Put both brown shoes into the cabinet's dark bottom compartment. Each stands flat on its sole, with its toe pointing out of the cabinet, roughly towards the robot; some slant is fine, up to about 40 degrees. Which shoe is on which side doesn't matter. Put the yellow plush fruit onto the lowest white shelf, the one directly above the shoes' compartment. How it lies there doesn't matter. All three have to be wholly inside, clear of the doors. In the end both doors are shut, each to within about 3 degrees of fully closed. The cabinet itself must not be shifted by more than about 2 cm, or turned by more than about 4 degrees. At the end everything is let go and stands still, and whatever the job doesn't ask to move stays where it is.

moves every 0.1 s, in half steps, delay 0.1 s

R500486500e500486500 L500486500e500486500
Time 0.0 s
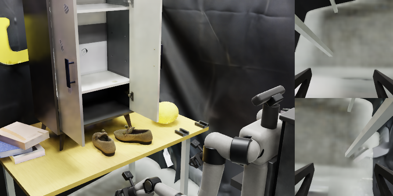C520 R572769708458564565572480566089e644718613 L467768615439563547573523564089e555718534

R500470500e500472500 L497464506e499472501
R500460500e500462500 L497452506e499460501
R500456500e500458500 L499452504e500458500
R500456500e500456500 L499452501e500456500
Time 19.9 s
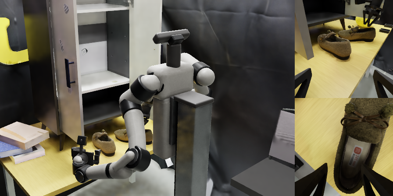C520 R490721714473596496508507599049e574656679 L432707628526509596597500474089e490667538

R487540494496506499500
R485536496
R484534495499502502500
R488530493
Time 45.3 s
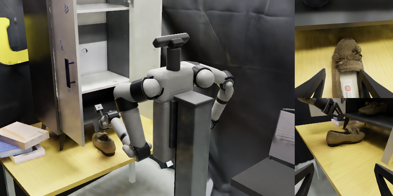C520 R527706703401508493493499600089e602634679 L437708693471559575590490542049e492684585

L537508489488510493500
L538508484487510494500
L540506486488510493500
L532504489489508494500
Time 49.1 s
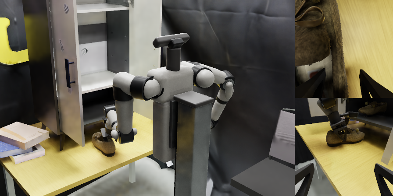C520 R527706703401508493493499600089e602634679 L450734699498592539595489530049e475675607

L498512499498500499460
L500510497498500499460
L502508497500500500466
L502508497500500500485
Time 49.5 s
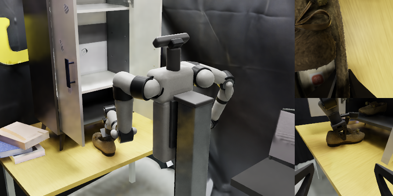C520 R527706703401508493493499600089e602634679 L449734700497592539595490531013e474674608

L502508497498500499487
L502508497498500499487
L502508497498500499487
L504506498
L504506498
L501506498
L501506498
L501504498
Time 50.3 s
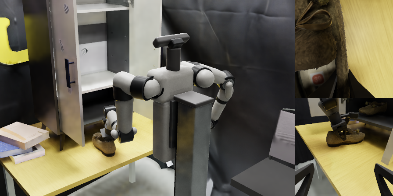C520 R527706703401508493493499600089e602634679 L449735700497592539595490531013e475674608

L503504497
L501504498
hold
L501504498
L501504498
L501504498
L501504498
L501504498
L503476490500504500490
L504450483500510500490
L500450472500524500490
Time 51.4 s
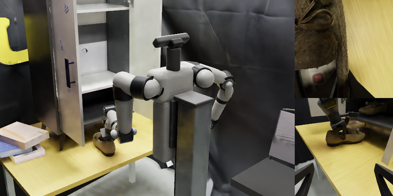C520 R527706703401508493493499600089e602634679 L449733698499593538595489529012e473674606

L494458472504534501489
L485462465503536505489
L482458468502536507489
L491456470502538507490
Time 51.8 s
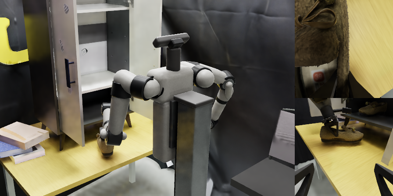C520 R527706703401508493493499600089e602634679 L451728687511593535599487504011e459669595

L493448477505540507490e415434462
L499444479505540507490e418426468
L499444476504538508490
L503442480505538507490
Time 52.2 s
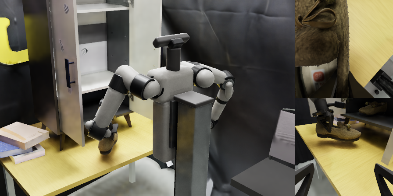C520 R527706703401508493493499600089e602634679 L453721680519593531597488477011e445657588

L511442480505538507490
L509444482505538507490
L507446485505540507490
L500452487505540507490
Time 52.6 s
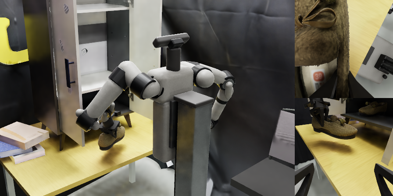C520 R527706703401508493493499600089e602634679 L457714674526593526588488454011e437646584

L502452491505540504490
L501458496505538504490
L501464498505538504490
R478494492501494496500 L500470503506540502490
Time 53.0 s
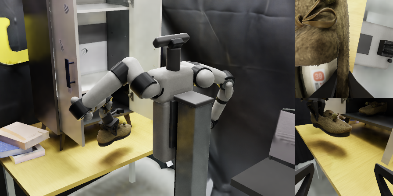C520 R527706703401508493493499600089e602633679 L459707670532593517570489429011e432632582

R454486484502486491500 L497474503504540501490
R437478483504482488500 L496478502503534502490
R434476486504484485500 L499478504504530501490
R443478485503484487500 L501480506503526500490
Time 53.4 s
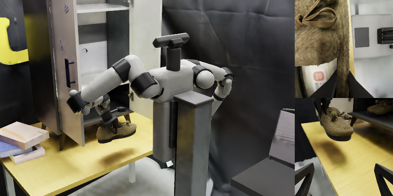C520 R515703699403515483483499599089e601629681 L459705669537592510550489414011e431627583

R448480484503484490500 L499482504502524501490
R456486485503486490500 L501484506504522501490
R458488485502488491500 L505484507504520501490
R466490488501490493500 L502484507504516501490
